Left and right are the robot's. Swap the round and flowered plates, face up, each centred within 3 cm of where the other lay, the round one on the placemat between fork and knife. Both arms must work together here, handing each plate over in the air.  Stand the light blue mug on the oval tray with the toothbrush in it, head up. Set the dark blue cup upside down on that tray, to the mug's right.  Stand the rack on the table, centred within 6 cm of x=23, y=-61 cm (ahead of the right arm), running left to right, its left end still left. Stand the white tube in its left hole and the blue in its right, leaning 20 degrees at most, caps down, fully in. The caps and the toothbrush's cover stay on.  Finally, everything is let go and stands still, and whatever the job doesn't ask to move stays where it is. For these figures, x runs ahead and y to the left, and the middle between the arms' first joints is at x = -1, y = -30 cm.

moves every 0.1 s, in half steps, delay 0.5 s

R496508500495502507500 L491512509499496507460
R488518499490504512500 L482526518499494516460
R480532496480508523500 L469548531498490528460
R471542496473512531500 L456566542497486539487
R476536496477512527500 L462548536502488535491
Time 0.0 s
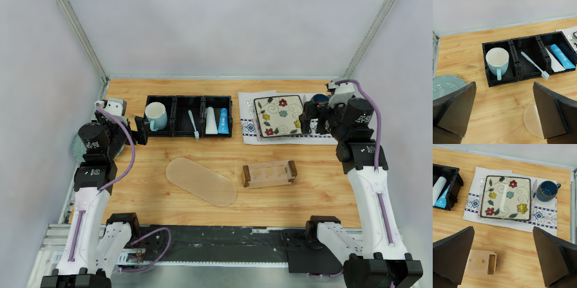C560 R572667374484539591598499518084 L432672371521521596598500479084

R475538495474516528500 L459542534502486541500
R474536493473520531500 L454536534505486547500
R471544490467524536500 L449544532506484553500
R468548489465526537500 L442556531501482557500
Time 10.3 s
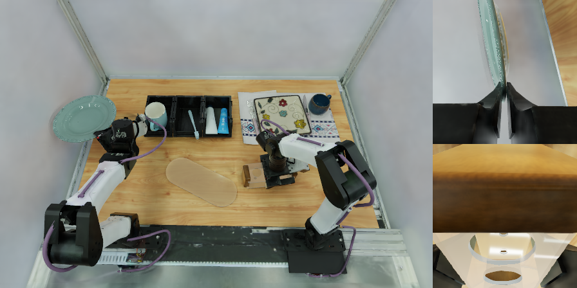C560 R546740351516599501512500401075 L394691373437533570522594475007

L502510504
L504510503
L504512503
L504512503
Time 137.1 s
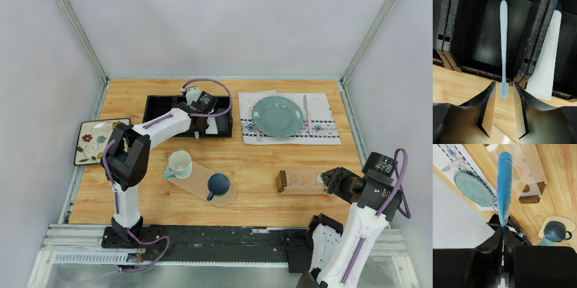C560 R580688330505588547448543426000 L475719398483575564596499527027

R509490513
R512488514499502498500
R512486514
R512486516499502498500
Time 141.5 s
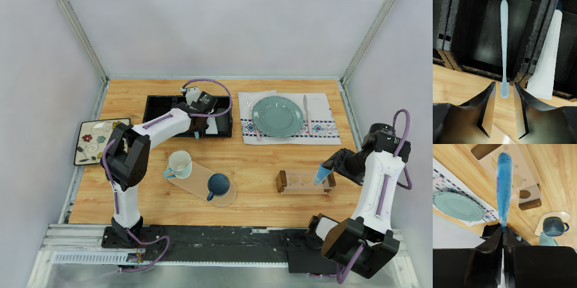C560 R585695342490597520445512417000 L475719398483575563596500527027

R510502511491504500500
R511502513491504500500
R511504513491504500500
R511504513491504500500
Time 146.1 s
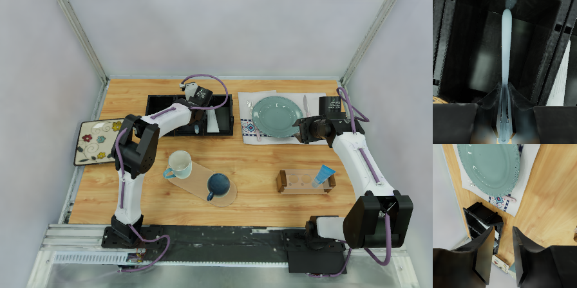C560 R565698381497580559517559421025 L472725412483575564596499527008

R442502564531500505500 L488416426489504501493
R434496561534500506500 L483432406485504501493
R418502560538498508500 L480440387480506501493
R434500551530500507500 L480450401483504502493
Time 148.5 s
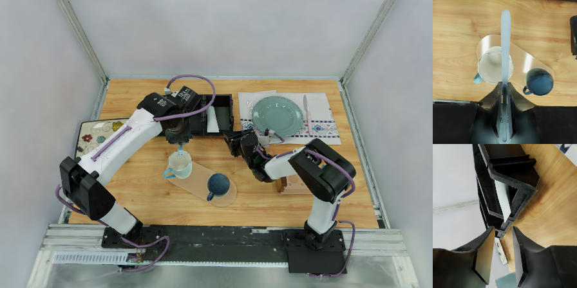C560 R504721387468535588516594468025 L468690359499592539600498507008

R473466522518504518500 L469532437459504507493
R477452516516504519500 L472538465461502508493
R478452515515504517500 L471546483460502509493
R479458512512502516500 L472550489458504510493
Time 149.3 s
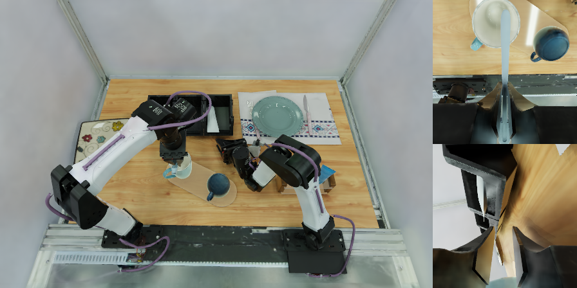C560 R499732388467530590511595472025 L466694344503599516600497502008

R503504501 L487520491470504502493
R504506500 L487516487471504501493
R502504499 L488514484471504501493
L486506480477504503493
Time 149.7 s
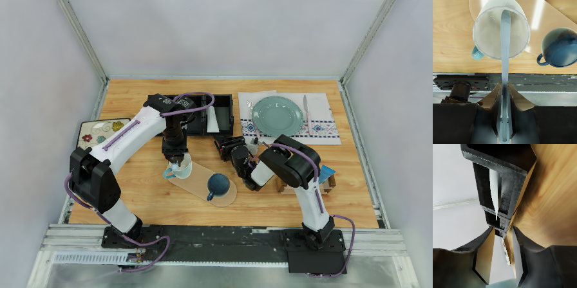C560 R496726389466523591505597477025 L465702348500600500600500502008

L486504480479502502493
L486500480479502503493
L485502483479502502493
L486500480481502503493
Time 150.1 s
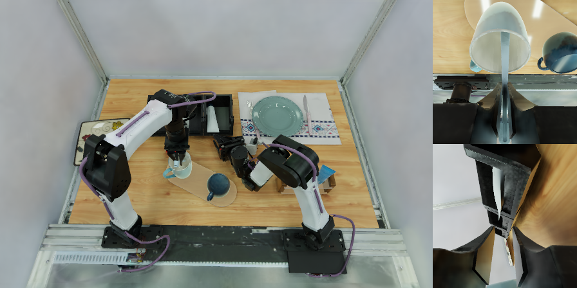C560 R496727389466522592504597478025 L465708351501600490600499501008

L486500480481502503493
L486498480481502503493
L488500484481502503493
L487500482481500503493
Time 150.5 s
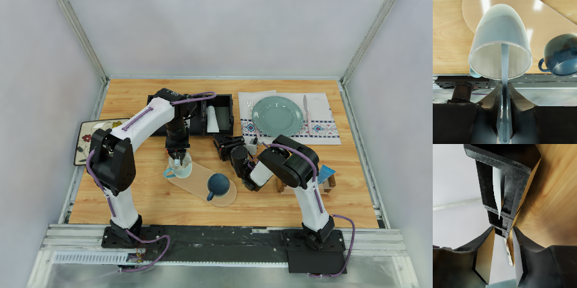C560 R496727389466522592504597478025 L465710353501599485600499500008

L488494479484500503493
L488488477488500504493
L488488475488500504493
L488488475488500504493
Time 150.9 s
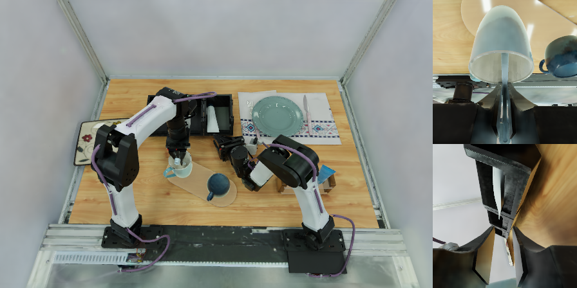C560 R496727389466522592504597478025 L465712354501598481600499500008

L488488475488500504493
L488488475490500503493
L488488477490500503493
L489490478490500503493
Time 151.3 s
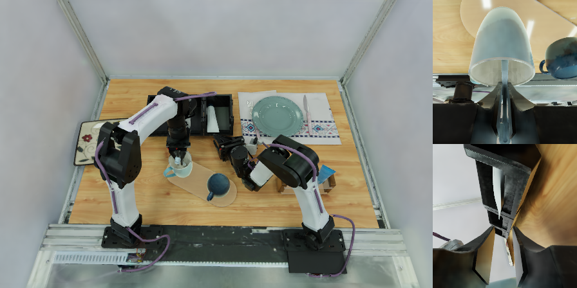C560 R496727389466522592504597478025 L464713354501598479600499500008

L492492484492500502493
L496494488
L499496494
hold
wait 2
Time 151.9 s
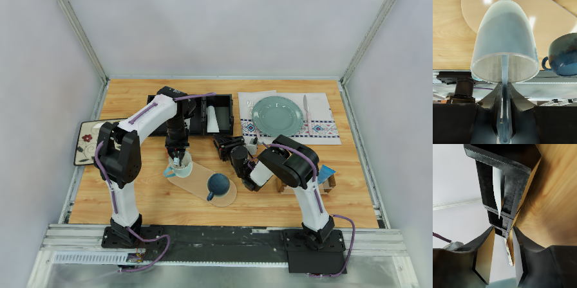C560 R496727389466522592504597478025 L463712352499597475600501500008

hold
R497496508 L501500502502500499533
R494490519504502503500 L501500502502500499533
R489490528504502504500 L501500502502500499529
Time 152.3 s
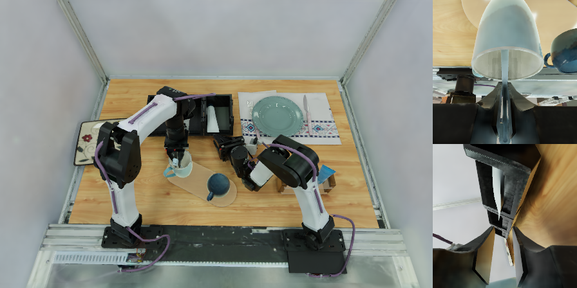C560 R496727389467523591504597477025 L463711351499596473600501500009

R483486537507502505500
R481486543508502507500 L500486513511500499500
R485486546508504507500 L501474524518500500500
R485484543508504507500 L500452540531500500500
R485480538508502507500 L501434555542500499500
R490478529507502505500 L491424558550500502500
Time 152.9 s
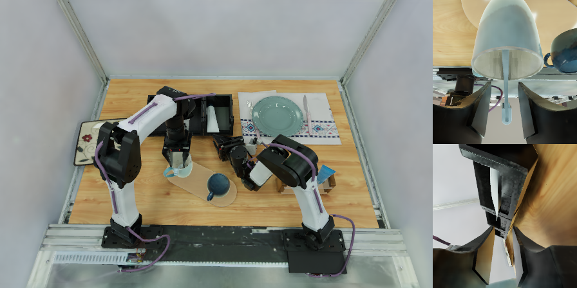C560 R495728391467523591504597477025 L463711351499596473600501500040

R494480523507502505500 L480422554551498504500
R496482515504500504500 L466424544552498506500
R496484515 L457424544556496506500
R496482515504500504500 L452426544558496505500
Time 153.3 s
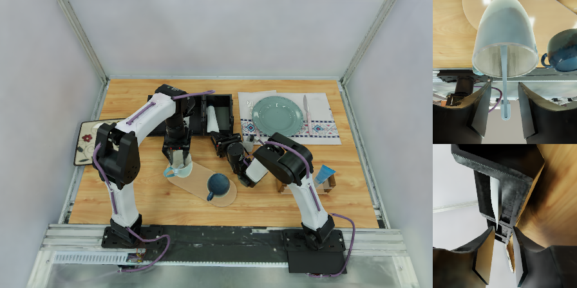C560 R492728395467521592502598479025 L464707354501598482600498499040

R496482515504500504500 L449428545558496505500
R497484513 L456446542550498507500
R496490506 L465464542539498507500
R496496502503500501475 L478486537526498507500
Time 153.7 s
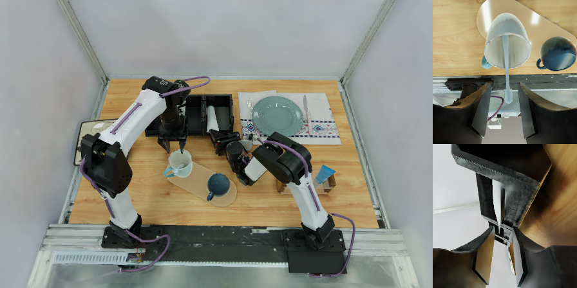C560 R492728396468520592502598479025 L461695358502600503600498499040

R497498499503500501475 L486498536517498507500
R497498499500500500485 L494504532512498507500
R497492499 L494504529512498505500
R497490499 L496504529511498504500
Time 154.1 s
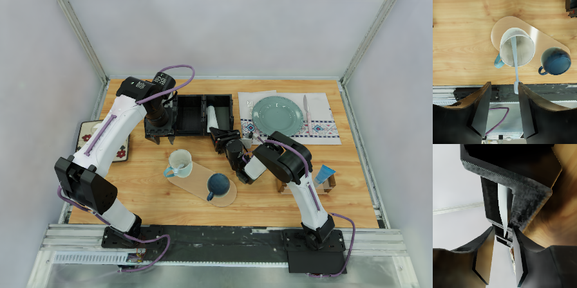C560 R492726398468518593500598481025 L455684360503596527600497499040

R497490499 L498504528511498504500
R498490501 L498504523508498503500
R498490501 L497502517506498504500
R499472498 L498502510
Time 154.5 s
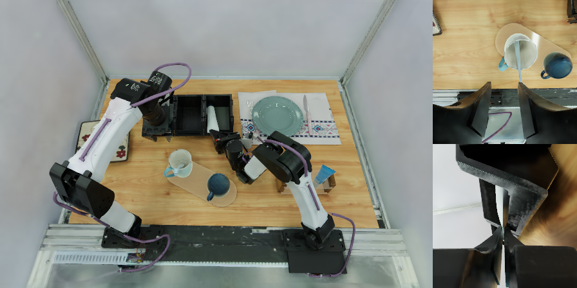C560 R492727398468519593501598480001 L453683361502595530600498499040

R498456496 L498504505
R499434494 L500504500
R501416493 L501504497
R502394490506500504500 L501504497
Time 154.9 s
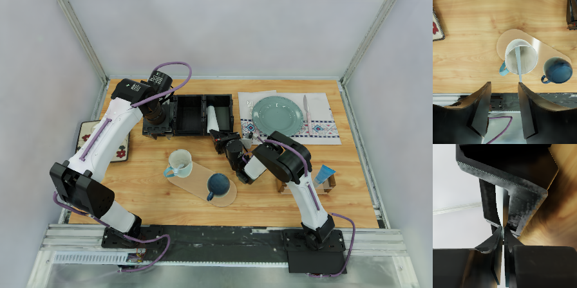C560 R492727398468519593501598480001 L453683364501594534600499499040

R504388485504500504500 L501504497
R505406482 L501504497
R503418479 L501504497
R504436480
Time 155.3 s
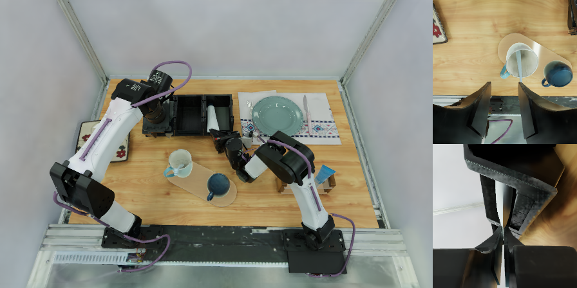C560 R492723398468521593502598479001 L453683365500593536600500500040

R505448482
R505448487
R504446489
R501452493504504504500
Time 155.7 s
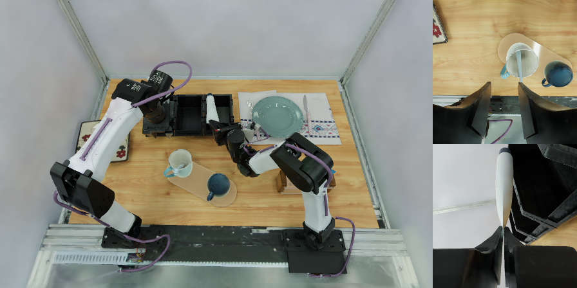C560 R492707397467517593500598481001 L453684365500594535600500500040

R499450494507504505500
R498448496508504507500
R499442498508504507500
R499436498509504509500
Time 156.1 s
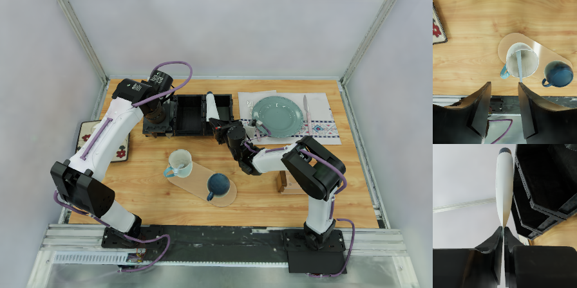C560 R493703395467521592503598478001 L453684365500594535600500500040

R499432498509504509500
R499436498509502509500
R499444498509502509500
R500452500509502509500
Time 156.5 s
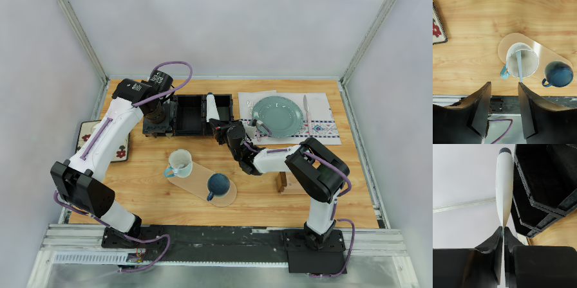C560 R493702394468523592504597477001 L453684365500594535600500500040

R498458501508502507500
R498458501508502507500
R498458501508502507500
R498456501509502509500
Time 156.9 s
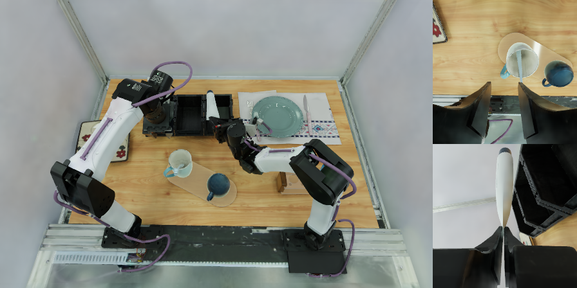C560 R493699394468522592504597478001 L453684365499594535600501500040

R498458501509502509500
R500466500506502508500
R498480501504502504500
R498490501
